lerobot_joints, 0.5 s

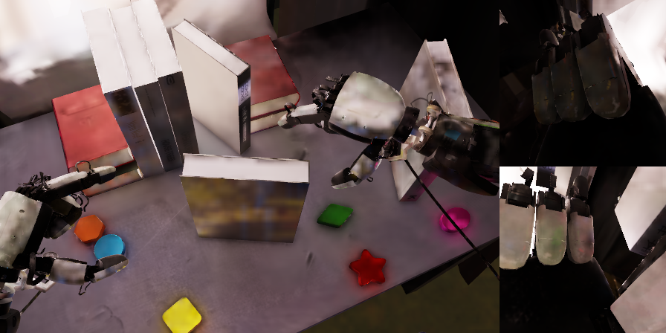R joints -50 -40 56 -7 56 -39, 438 -192 174, 2 77 -63, -81 -35 -46, 98, tips 32 135 72, 36 9 81, 25 77 8, 41 75 -4, 54 73 -18. L joints 54 -61 78 2 -76 6, 450 121 195, -25 -97 -4, 85 -24 46, 96, tips 30 -133 79, 29 -9 84, 24 -73 13, 39 -71 1, 54 -71 -12. Camera 176 39 738, 43 -20 -88, -42 -91 0
{"right_j1.pos": -50.0, "right_j2.pos": -39.5, "right_j3.pos": 56.3, "right_j4.pos": -6.9, "right_j5.pos": 56.3, "right_j6.pos": -39.4, "right_grip.pos": 100, "right_thumb_x.pos": 32.4, "right_thumb_y.pos": 134.9, "right_thumb_z.pos": 72.3, "right_index_x.pos": 36.2, "right_index_y.pos": 8.9, "right_index_z.pos": 80.7, "right_middle_x.pos": 25.1, "right_middle_y.pos": 76.6, "right_middle_z.pos": 7.7, "right_ring_x.pos": 41.3, "right_ring_y.pos": 74.6, "right_ring_z.pos": -3.9, "right_little_x.pos": 54.3, "right_little_y.pos": 72.7, "right_little_z.pos": -17.6, "left_j1.pos": 54.3, "left_j2.pos": -60.8, "left_j3.pos": 77.5, "left_j4.pos": 2.3, "left_j5.pos": -75.5, "left_j6.pos": 6.2, "left_grip.pos": 100, "left_thumb_x.pos": 30.1, "left_thumb_y.pos": -132.8, "left_thumb_z.pos": 78.9, "left_index_x.pos": 29.2, "left_index_y.pos": -9.1, "left_index_z.pos": 84.0, "left_middle_x.pos": 23.9, "left_middle_y.pos": -73.0, "left_middle_z.pos": 13.1, "left_ring_x.pos": 39.4, "left_ring_y.pos": -71.4, "left_ring_z.pos": 1.1, "left_little_x.pos": 53.5, "left_little_y.pos": -71.2, "left_little_z.pos": -12.1}

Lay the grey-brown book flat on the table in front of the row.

{"right_j1.pos": -50.0, "right_j2.pos": -39.5, "right_j3.pos": 56.3, "right_j4.pos": -6.9, "right_j5.pos": 56.2, "right_j6.pos": -39.4, "right_grip.pos": 100, "right_thumb_x.pos": 32.4, "right_thumb_y.pos": 134.9, "right_thumb_z.pos": 72.3, "right_index_x.pos": 36.2, "right_index_y.pos": 8.9, "right_index_z.pos": 80.7, "right_middle_x.pos": 25.1, "right_middle_y.pos": 76.6, "right_middle_z.pos": 7.7, "right_ring_x.pos": 41.3, "right_ring_y.pos": 74.6, "right_ring_z.pos": -3.9, "right_little_x.pos": 54.3, "right_little_y.pos": 72.7, "right_little_z.pos": -17.6, "left_j1.pos": 32.1, "left_j2.pos": -56.3, "left_j3.pos": 70.9, "left_j4.pos": 17.0, "left_j5.pos": -45.6, "left_j6.pos": 4.0, "left_grip.pos": 76, "left_thumb_x.pos": 33.0, "left_thumb_y.pos": -121.8, "left_thumb_z.pos": 79.6, "left_index_x.pos": 32.5, "left_index_y.pos": -19.1, "left_index_z.pos": 83.8, "left_middle_x.pos": 23.9, "left_middle_y.pos": -73.0, "left_middle_z.pos": 13.1, "left_ring_x.pos": 39.4, "left_ring_y.pos": -71.4, "left_ring_z.pos": 1.1, "left_little_x.pos": 53.5, "left_little_y.pos": -71.2, "left_little_z.pos": -12.1}
